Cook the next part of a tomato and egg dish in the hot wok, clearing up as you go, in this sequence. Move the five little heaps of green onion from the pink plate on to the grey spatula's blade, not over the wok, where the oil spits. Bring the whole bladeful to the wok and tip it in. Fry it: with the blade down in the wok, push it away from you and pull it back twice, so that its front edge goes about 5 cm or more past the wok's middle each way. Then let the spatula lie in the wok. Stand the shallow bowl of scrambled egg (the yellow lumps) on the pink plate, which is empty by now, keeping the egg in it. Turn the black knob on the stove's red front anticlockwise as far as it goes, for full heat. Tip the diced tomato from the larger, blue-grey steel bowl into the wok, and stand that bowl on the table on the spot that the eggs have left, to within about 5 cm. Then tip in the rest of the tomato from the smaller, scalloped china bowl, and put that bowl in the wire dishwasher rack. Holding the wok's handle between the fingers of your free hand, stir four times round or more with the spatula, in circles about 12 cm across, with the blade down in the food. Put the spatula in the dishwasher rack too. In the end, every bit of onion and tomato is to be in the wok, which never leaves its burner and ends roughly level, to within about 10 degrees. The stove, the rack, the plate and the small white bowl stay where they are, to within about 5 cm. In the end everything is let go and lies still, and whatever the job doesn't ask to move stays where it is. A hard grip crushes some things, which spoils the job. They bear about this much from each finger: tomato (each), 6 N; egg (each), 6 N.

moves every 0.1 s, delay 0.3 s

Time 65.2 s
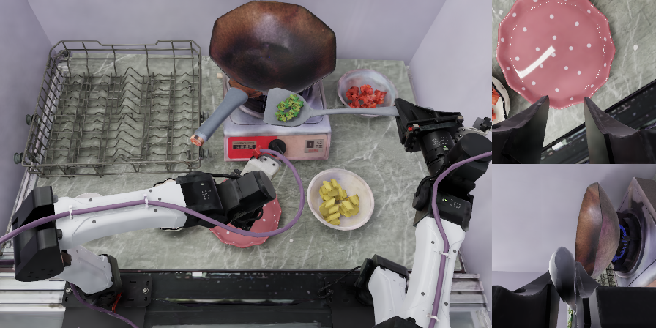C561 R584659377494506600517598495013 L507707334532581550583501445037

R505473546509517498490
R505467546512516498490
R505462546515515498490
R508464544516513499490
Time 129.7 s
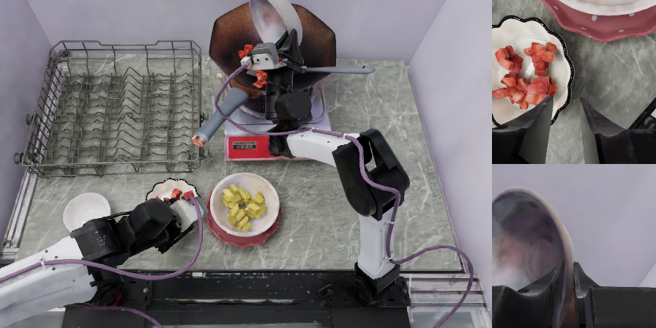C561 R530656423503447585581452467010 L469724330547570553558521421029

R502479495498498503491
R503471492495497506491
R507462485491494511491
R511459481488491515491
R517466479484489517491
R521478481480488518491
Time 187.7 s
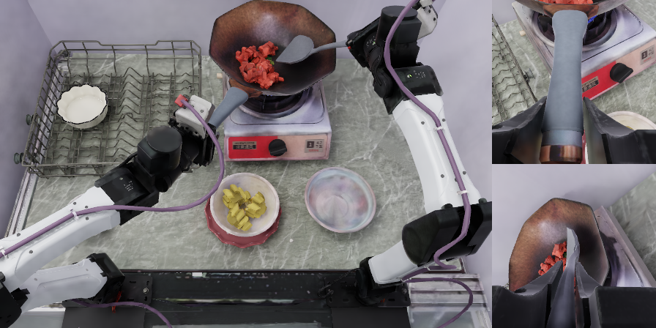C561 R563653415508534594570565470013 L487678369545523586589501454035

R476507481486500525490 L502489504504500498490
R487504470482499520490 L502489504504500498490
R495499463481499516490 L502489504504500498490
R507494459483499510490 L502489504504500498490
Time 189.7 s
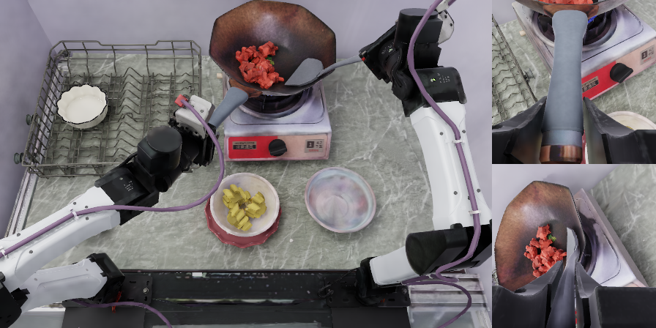C561 R569651403507544590575557466013 L487678369545523586589501454035

R483475503518484491490 L502489504504500498490
R483475503518484491490 L502489504504500498490
R484474502519484491490 L502489504504500498490
R488476501516488493490 L502489504504500498490
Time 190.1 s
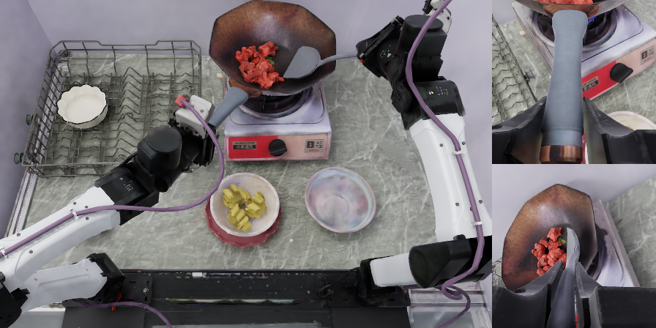C561 R566647404498531595582555484013 L487678369545523586589501454035

R492478500512492496490 L502489504504500498490
R496480499509496498490 L502489504504500498490
R498484498507498499490 L502489504504500498490
R499486498506498499490 L502489504504500498490
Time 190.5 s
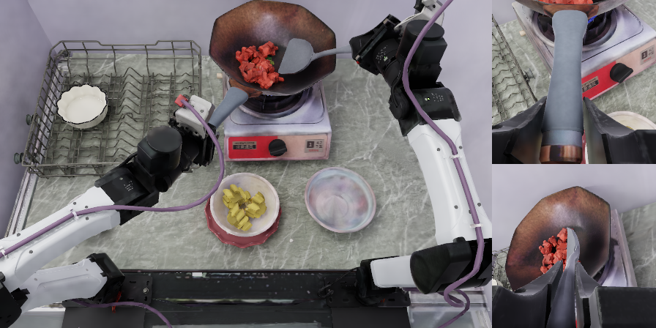C561 R562645405487521597587550500013 L487678369545523586589501454035

R499487498506499499490 L502489504504500498490
R499488497505499499490 L502489504504500498490
R499492498504499499490 L502489504504500498490
R499497499 L502489504504500498490
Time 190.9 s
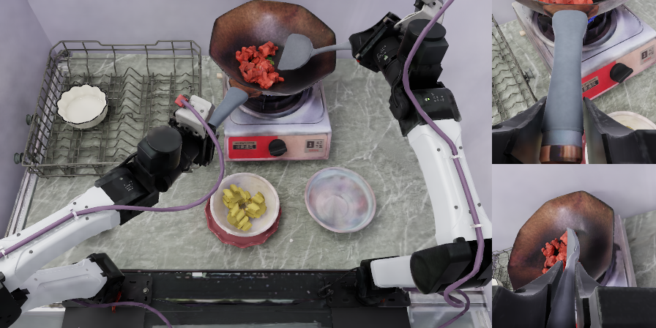C561 R561643405486518597587549504013 L487678369545523586589501454035

R499502501 L502489504504500498490
R499505502 L502489504504500498490
R500505501 L502489504504500498490
R500504501 L502489504504500498490
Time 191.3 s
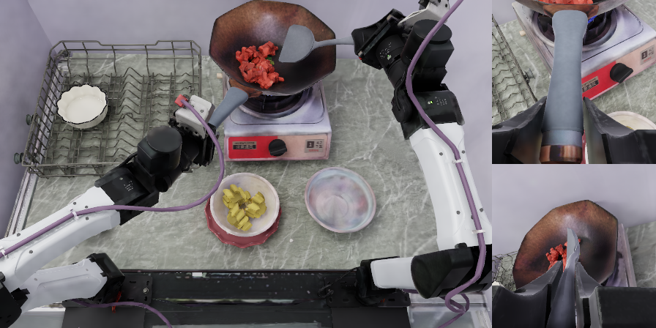C561 R561639404485513598587548507013 L487678369545523586589501454035

R500504501 L502489504504500498490
R500504501 L502489504504500498490
R500504501 L502489504504500498490
R500504501 L502489504504500498490
R500504501 L502489504504500498490
R500504501 L502489504504500498490
R500503501 L502489504504500498490
R500503501 L502489504504500498490
R500503501 L502489504504500498490
R500503501 L502489504504500498490
R500503501 L502489504504500498490
R500502501 L502489504504500498490
R505509501495505504490 L502489504504500498490
R510515501491509508490 L502489504504500498490
R515521501488514512490 L502489504504500498490
R519523501486518515490 L502489504504500498490
R522522503487520517490 L502489504504500498490
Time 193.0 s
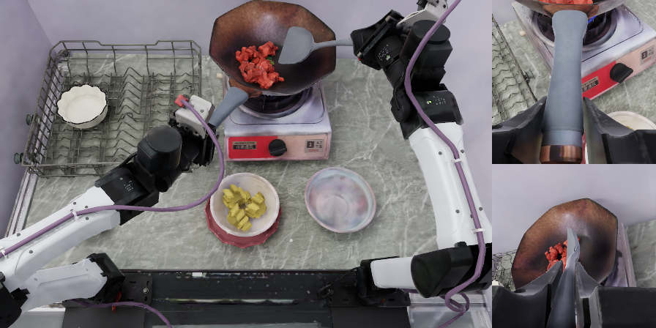C561 R561641404485515598587548506013 L487678369545523586589501454035

R523519505489521518490 L502489504504500498490
R520512512495519517490 L502489504504500498490
R516506518500517515490 L502489504504500498490
R505502524506511514490 L502489504504500498490
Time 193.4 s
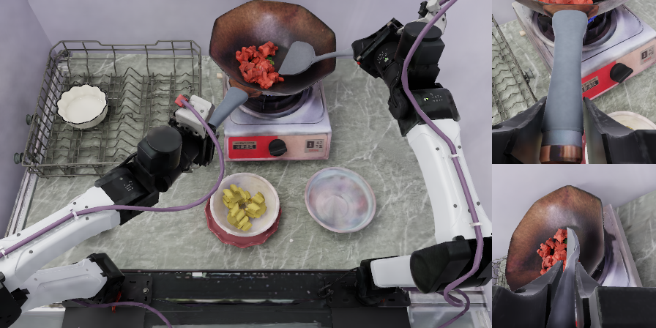C561 R565649405495527596581557488013 L487678369545523586589501454035

R496500528510506513490 L501489504504500498490
R487504528510504515490 L502489504504500498490
R481507527508503518490 L502489504504500498490
R475511520503502521490 L502489504504500498490
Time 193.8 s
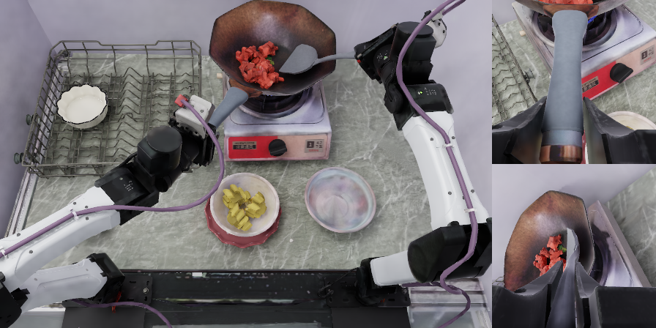C561 R568655410503532595572565475013 L487678369545523586589501454035

R471515514498501523490 L502489504504500498490
R474510505495501522490 L502489504504500498490
R475509499493500519490 L502489504504500498490
R475510494491498517490 L502489504504500498490
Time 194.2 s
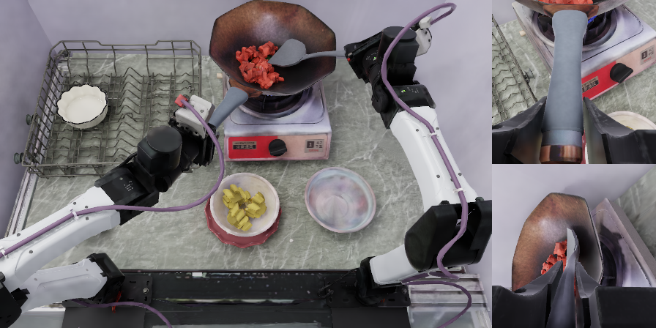C561 R565662417503532595562574473013 L487678369545523586589501454035

R476511491489497515490 L502489504504500498490
R477510482484496515490 L502489504504500498490
R475509475479495516490 L502489504504500498490
R480505467476495514490 L502489504504500498490
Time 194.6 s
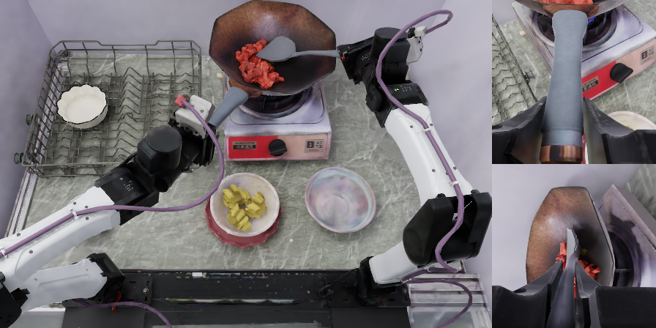C561 R562665418501536593548581468013 L487678369545523586589501454035

R488501462476497512490 L502489504504500498490
R499498459477498507490 L502489504504500498490
R509496458479500503490 L502489504504500498490
R517492462483501497490 L502489504504500498490
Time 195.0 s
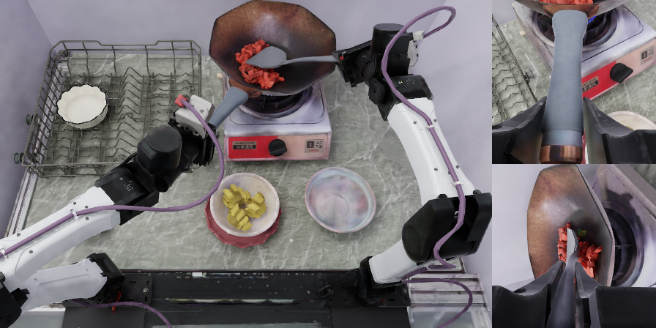C561 R558665413494549587540581457013 L487678369545523586589501454035

R524490466487502493490 L502489504504500498490
R525486473492501488490 L502489504504500498490
R526483478497501485490 L502489504504500498490
R524480486502500482490 L502489504504500498490
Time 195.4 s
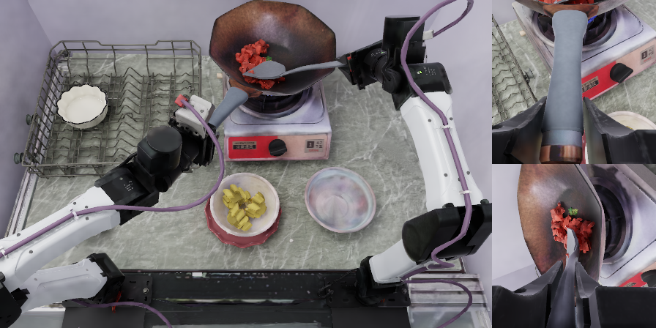C561 R560661405491560580537576447013 L487678369545523586589501454035

R522477492507499480490 L502489504504500498490
R519473497512498480490 L502489504504500498490
R517467501516498480490 L502489504504500498490
R514463507522497481490 L502489504504500498490
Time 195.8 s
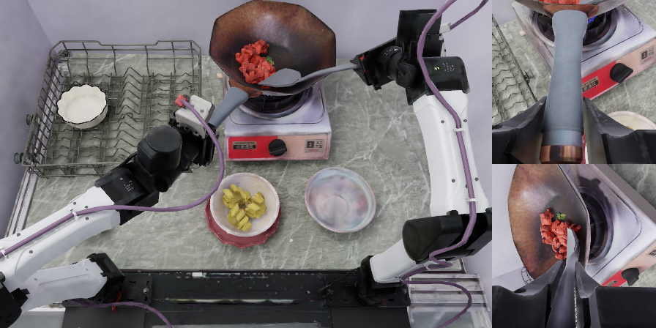C561 R566657401498562578546570445013 L487678369545523586589501454035

R511464511525497483490 L502489504504500498490
R506474515525497485490 L502489504504500498490
R503480519524497488490 L502489504504500498490
R495486527524498494490 L502489504504500498490
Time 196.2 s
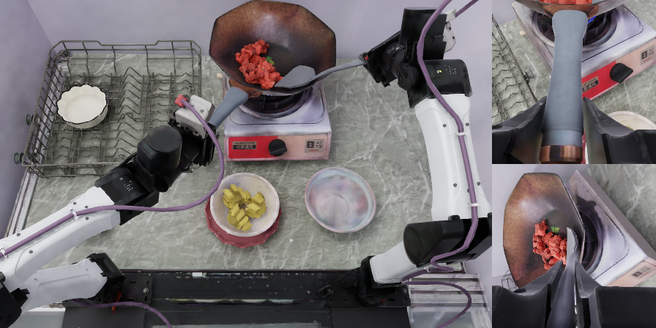C561 R570654402505554584560565454013 L487678369545523586589501454035

R489489533524499500490 L502489504504500498490
R486486532523499504490 L502489504504500498490
R481488529518500510490 L502489504504500498490
R477493527513500515490 L502489504504500498490
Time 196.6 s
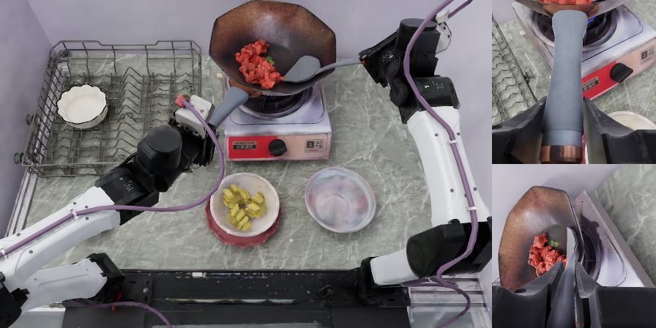C561 R571658408506542591568565466013 L487678369545523586589501454035

R471505521505500520490 L502489504504500498490
R468516514499500523490 L502489504504500498490
R472515505495500521490 L502489504504500498490
R476509499493500519490 L502489504504500498490
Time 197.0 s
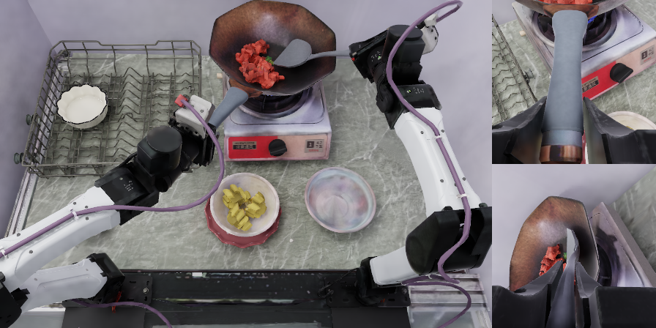C561 R567660415504532595564572473013 L487678369545523586589501454035

R478506494492499517490 L502489504504500498490
R478506491490498516490 L502489504504500498490
R477506483485497516490 L502489504504500498490
R475505475481495517490 L502489504504500498490
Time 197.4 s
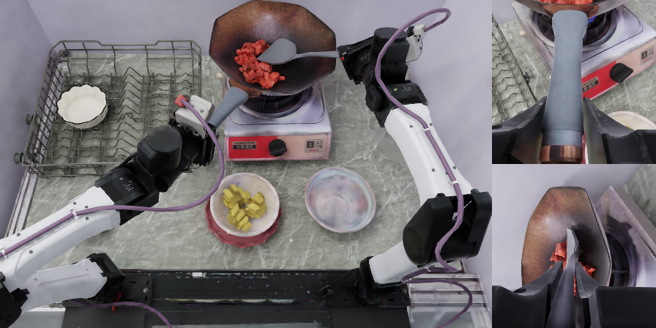C561 R562665418501536593552580469013 L487678369545523586589501454035

R479502466478494515490 L502489504504500498490
R485500461476495513490 L501489504504500498490
R498495460478497507490 L502489504504500498490
R508494460480499503490 L502489504504500498490
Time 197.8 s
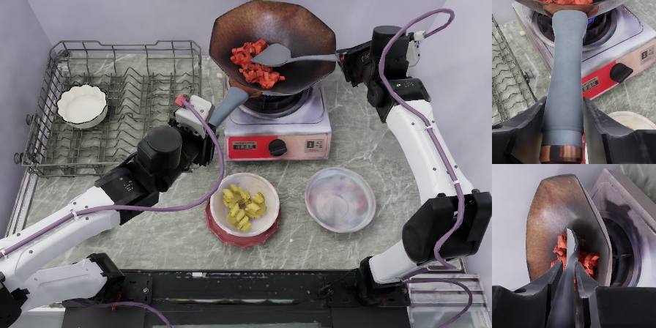C561 R560666415497546589541582459013 L487678369545523586589501454035

R517491464484501497490 L502489504504500498490
R524489467487502493490 L502489504504500498490
R525485473493502488490 L502489504504500498490
R525484479497501485490 L502489504504500498490
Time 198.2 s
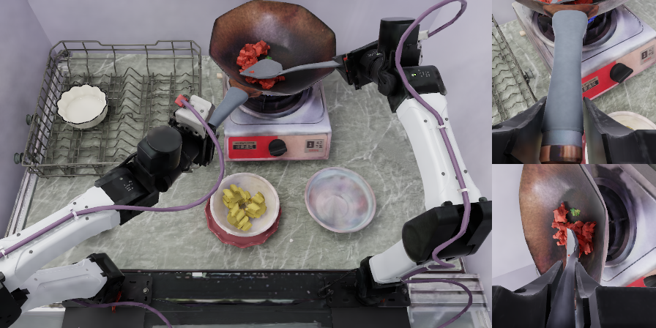C561 R558662406490558581538577449013 L487678369545523586589501454035

R524481487503500482490 L502489504504500498490
R523476492507500481490 L502489504504500498490
R520471498512499480490 L502489504504500498490
R517465502517498480490 L502489504504500498490
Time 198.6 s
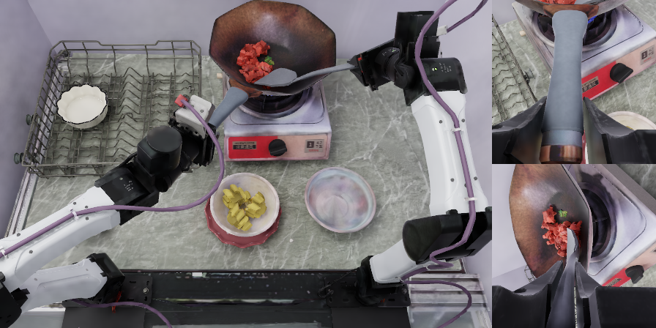C561 R564658401496563578544571445013 L487678369545523586589501454035

R513461507522497481490 L502489504504500498490
R510462510525496482490 L502489504504500498490
R506472514525497485490 L501489504504500498490
R503480518524497488490 L502489504504500498490
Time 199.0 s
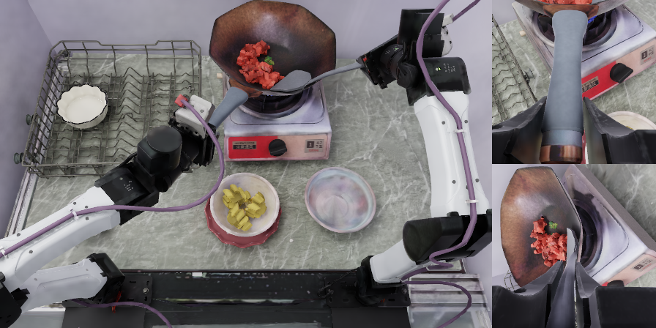C561 R569656402504558581557566450013 L487678369545523586589501454035

R498484522523498492490 L502489504504500498490
R496483525522498496490 L502489504504500498490
R491481526521499501490 L501489504504500498490
R486482526520500506490 L502489504504500498490
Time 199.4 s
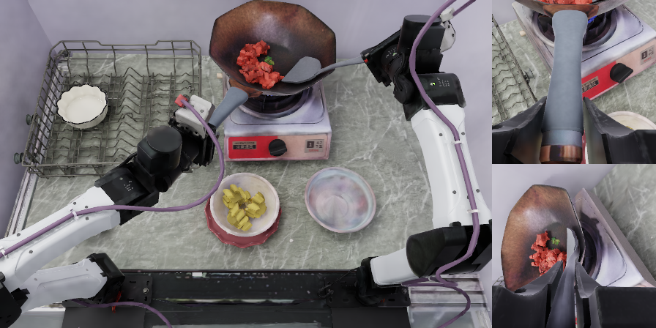C561 R571656405507544589567564463013 L487678369545523586589501454035

R480491525515500511490 L502489504504500498490
R475502525510500516490 L502489504504500498490
R472512520502501520490 L502489504504500498490
R470519514497501523490 L502489504504500498490
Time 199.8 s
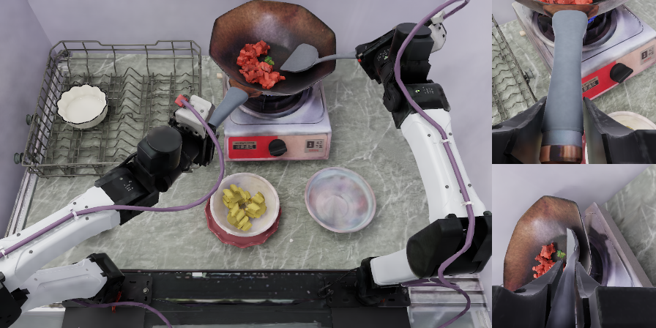C561 R569657412505533594568568473013 L487678369545523586589501454035

R473513504495500521490 L502489504504500498490
R477507498494500519490 L502490504504500498490
R480505493492499516490 L502489504504500498490
R479507491490499515490 L502489504504500498490
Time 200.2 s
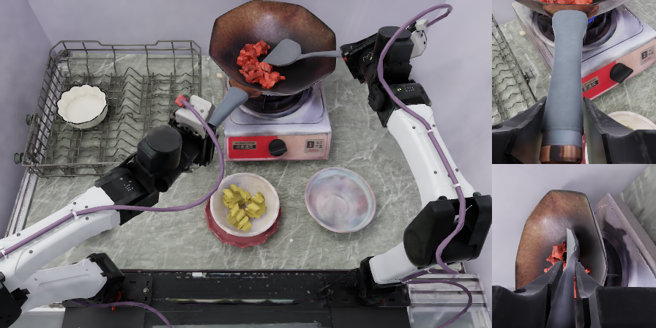C561 R563664418501534594558576471013 L487678369545523586589501454035

R478507484486497516490 L501489504504500498490
R477506479483496515490 L501489504504500498490
R477505476483495514490 L502489504504500498490
R482496475485494512490 L502489504504500498490
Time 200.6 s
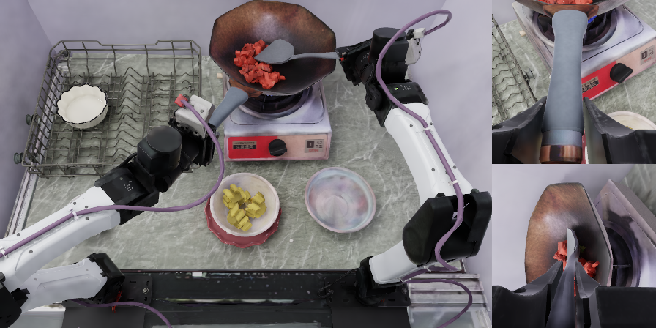C561 R561666417501539592547581465013 L487678369545523586589501454035

R489488475487496510490 L502489504504500498490
R494485482491498507490 L502489504504500498490
R495489487494499505490 L502489504504500498490
R497495492496500504490 L502489504504500498490
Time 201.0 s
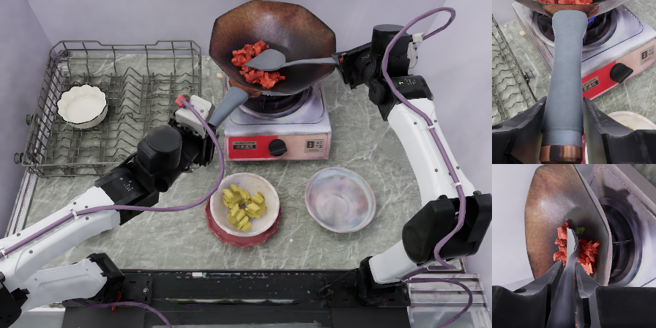C561 R558666413494550587539581456013 L487678369545523586589501454035

R498498495497500503490 L502489504504500498490
R498495497498501503490 L502489504504500498490
R499494498499501503490 L502489504504500498490
R499494499 L502489504504500498490
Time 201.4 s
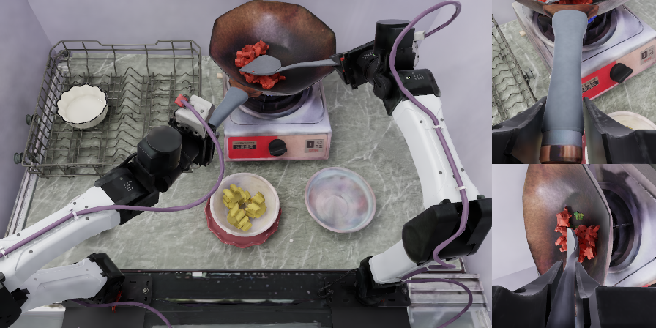C561 R557664409490554583538580453013 L487678369545523586589501454035

R499494499 L502489504504500498490
R499495500 L502489504504500498490
R500497500 L502489504504500498490
L502489504504500498490
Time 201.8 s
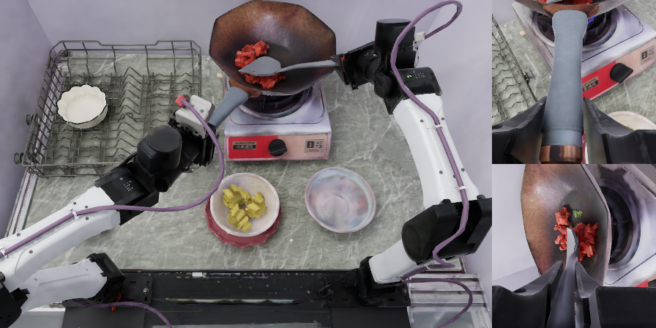C561 R556664409490556583536579451013 L487678369545523586589501454035

L502489504504500498490
L502489504504500498490
R501504496495499500490 L502489504504500498490
R502509492489498500490 L502489504504500498490
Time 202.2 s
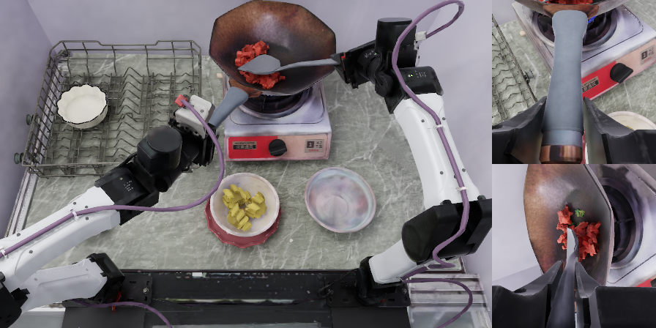C561 R556663409490555583535580451013 L487678369545523586589501454035

R507508489486499500490 L502489504504500498490
R511508486485499500490 L502489504504500498490
R518506481487500497490 L502489504504500498490
R521504477489500494490 L502489504504500498490
R525500476493501489490 L502489504504500498490
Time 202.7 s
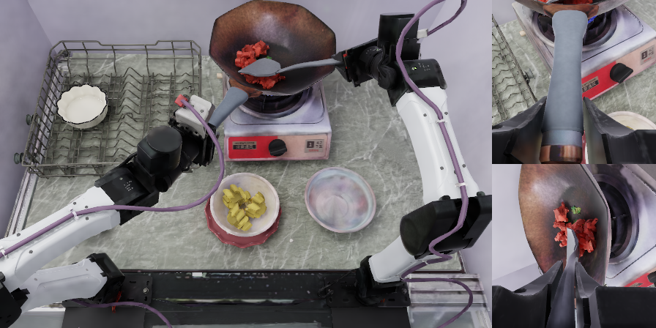C561 R557663408489560579535577446013 L487678369545523586589501454035

R527498475495501484490 L502489504504500498490
R527491480499502479490 L502489504504500498490
R528483483503503474490 L502489504504500498490
R524477488508503471490 L502489504504500498490
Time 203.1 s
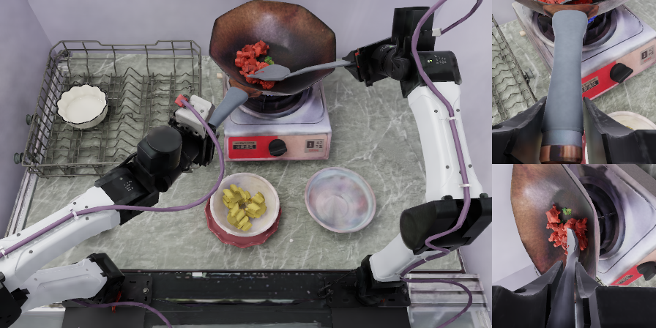C561 R563661405491565575535573441013 L487678369545523586589501454035

R518473492512502469490 L502489504504500498490
R507473500513499470490 L502489504504500498490
R501473509514498471490 L502489504504500498490
R495477521513497474490 L502489504504500498490
